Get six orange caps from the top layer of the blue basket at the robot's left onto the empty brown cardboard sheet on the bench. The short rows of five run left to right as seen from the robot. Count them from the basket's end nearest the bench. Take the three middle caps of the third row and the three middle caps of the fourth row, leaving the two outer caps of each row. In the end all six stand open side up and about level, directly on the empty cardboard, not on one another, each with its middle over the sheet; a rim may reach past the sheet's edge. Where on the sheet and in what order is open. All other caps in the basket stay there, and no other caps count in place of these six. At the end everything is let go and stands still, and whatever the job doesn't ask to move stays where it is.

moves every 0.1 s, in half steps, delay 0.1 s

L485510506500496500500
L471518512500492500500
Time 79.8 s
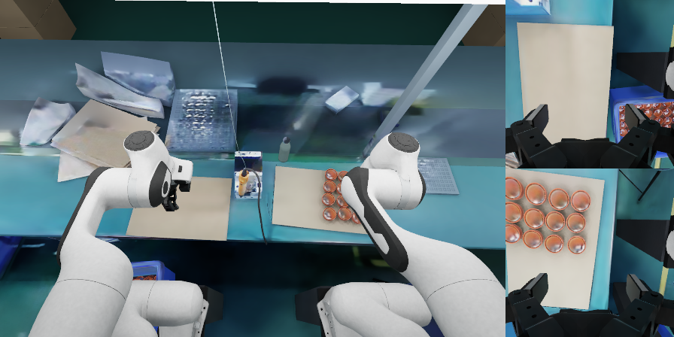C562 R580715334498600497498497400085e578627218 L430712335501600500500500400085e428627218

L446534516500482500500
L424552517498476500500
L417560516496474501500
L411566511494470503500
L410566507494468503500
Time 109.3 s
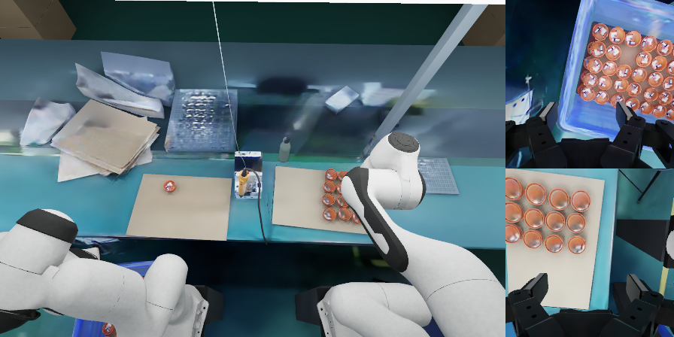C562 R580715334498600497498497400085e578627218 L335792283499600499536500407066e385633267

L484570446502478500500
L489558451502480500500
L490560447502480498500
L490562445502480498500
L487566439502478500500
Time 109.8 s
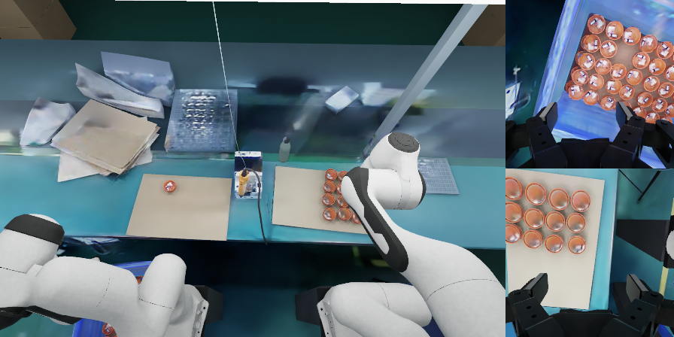C562 R580715334498600497498497400085e578627218 L333804274500600499546499411066e373642266

L489554449504482499500
L490558447504482499500
L492562447504480499500
L490566443504480499500
L491554455502484500500
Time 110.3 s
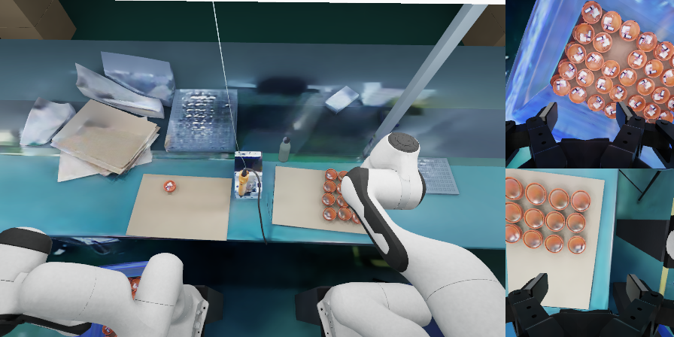C562 R580715334498600497498497400085e578627218 L331816263500600499556499417066e364652262

L493556453502482500500
L491560451502482500500
L492564443504480501500
L491552453504484501500
L493558451504482501500
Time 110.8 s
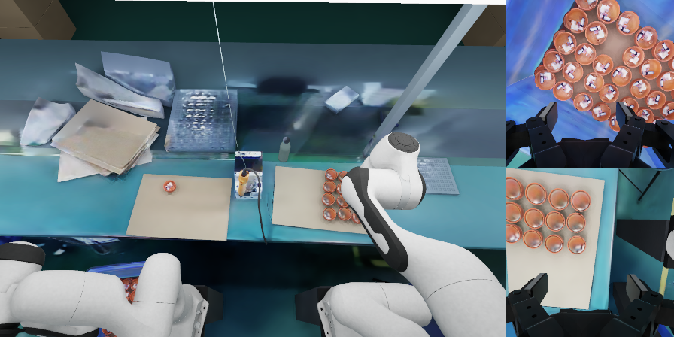C562 R580715334498600497498497400085e578627218 L331827253500600499564499423066e356663256

L491562453504484501500
L489568449502484502500
L488556461502486502500
L490562461502486502500
L490568461502486502500
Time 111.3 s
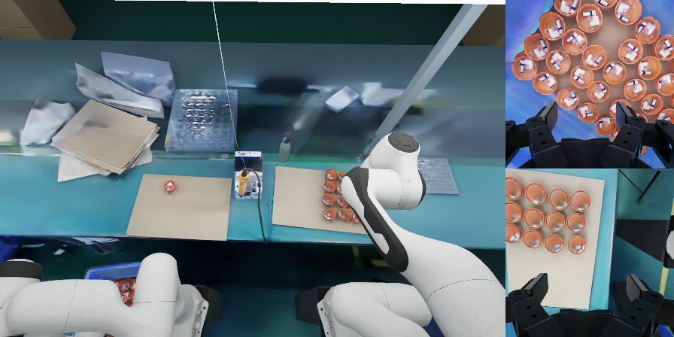C562 R580715334498600497498497400085e578627218 L331839244500600499570499429066e351675248

L488576457502484502500
L489562465502486502500
L487570469502486502500
L486576474502486502500
L484584474503484504500
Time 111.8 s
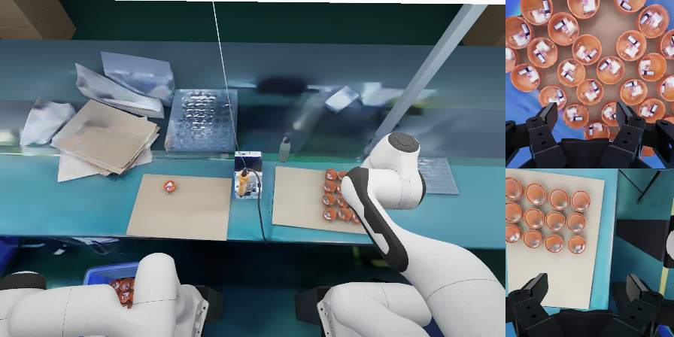C562 R580715334498600497498497400085e578627218 L332852238501600499575498433066e349688243

L485568480503486504500
L484570484503488504500
L484566490503490504500
L481560495503492504500
L479552495503492504500
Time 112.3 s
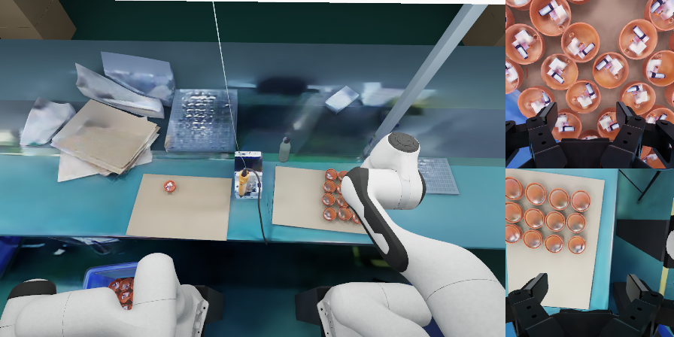C562 R580715334498600497498497400085e578627218 L332866235501600499576498435066e348701241

L479544495503492504500
L479526495503492504500
L481520495503492504500
L481514497505492503500
L481512497505492503500
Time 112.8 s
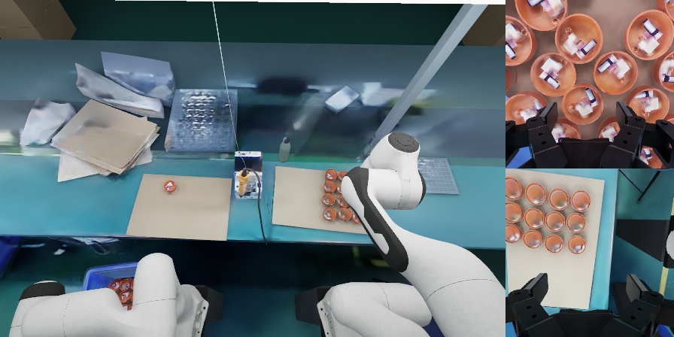C562 R580715334498600497498497400085e578627218 L332874235501600499576499436066e348709240

L482512499504492501500
L482512499504494501500
L482512501504494501500
L484510500504494501500
L484504500504494501500
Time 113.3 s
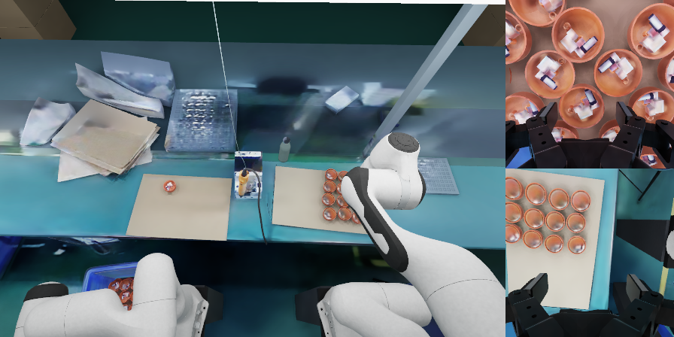C562 R580715334498600497498497400085e578627218 L332877234500600499577499436066e349712240

L484498500504494501500
L482494501504494501500
L482492501504494501500
L486490500502494502500
L492492499
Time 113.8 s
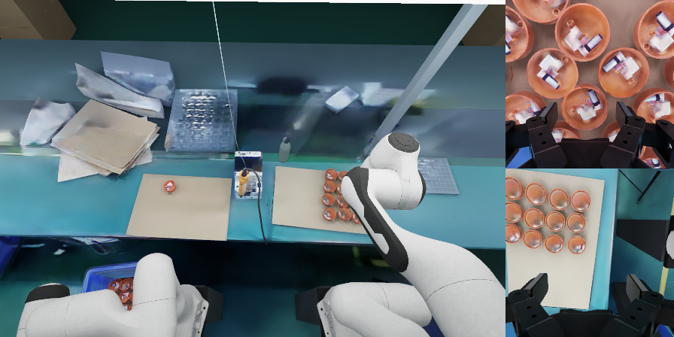C562 R580715334498600497498497400085e578627218 L330878234499600500578501438066e349714239

L498492500
L500492502
L502492502
L502492500
L502494500
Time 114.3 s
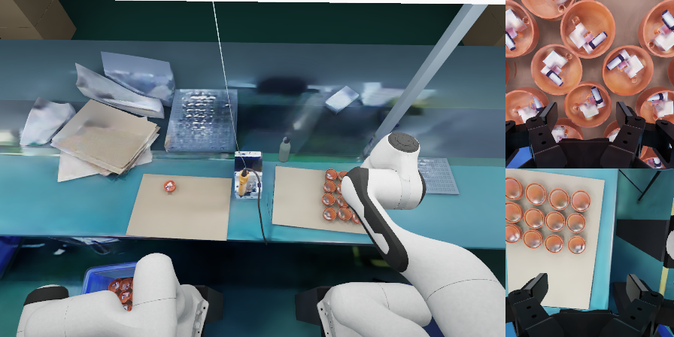C562 R580715334498600497498497400085e578627218 L330878234499600500579501438066e349713238

L504494499
L504496499
L506496501
L506496501
L506496499
L502498500
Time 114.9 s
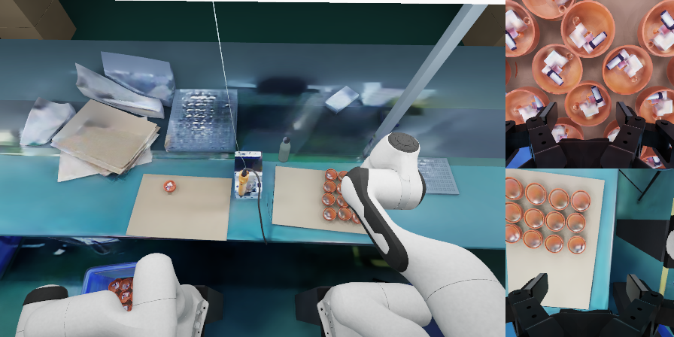C562 R580715334498600497498497400085e578627218 L330877234499600500579501438066e349713238

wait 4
L498508498
L495516497
L495526497
L495538495
L495544497
L495550497
